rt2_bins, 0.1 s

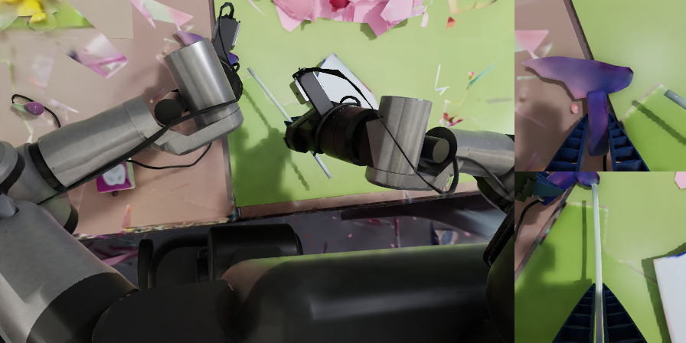R 297 -31 51, 33 24 -91, 59 -81 0, 7. L 392 128 14, 43 -12 -90, -26 -97 0, 24. Camera 135 204 721, 9 -23 -97, -3 -97 23

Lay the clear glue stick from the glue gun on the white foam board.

0 128 128 128 128 128 128 255 128 128 128 128 128 128 255
